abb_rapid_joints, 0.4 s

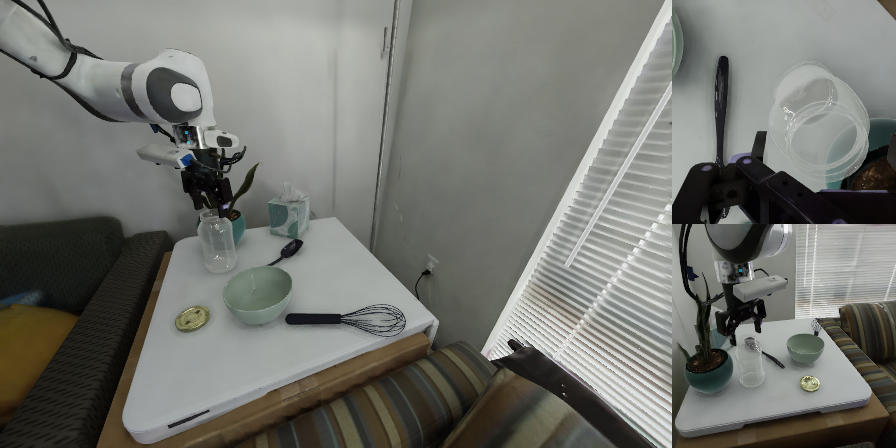R joints 14 54 10 -68 -8 120 17, 710 262 172, -2 0 -100, -10 99 0, 87. Camera 403 -304 439, 77 46 -45, 53 -85 5
MoveAbsJ [13.6,53.9,9.9,-67.9,-8.4,120.0,17.0], vmax, fine, tool0;
g_MoveTo 87.5;

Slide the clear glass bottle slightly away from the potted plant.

MoveAbsJ [13.7,54.8,9.7,-68.3,-8.7,122.1,17.3], vmax, fine, tool0;
g_MoveTo 88.0;
